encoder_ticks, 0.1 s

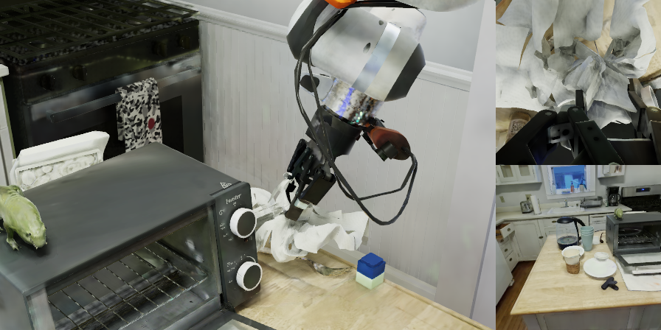R joints -3 23 -54 -124 62 128 -110, 400 -421 130, 45 16 -88, -24 97 5, 45. Camera 390 482 660, 8 -89 -45, -100 -8 0
2012,2309,1433,638,2749,3499,793,45

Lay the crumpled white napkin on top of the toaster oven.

2018,2311,1427,636,2751,3499,796,5
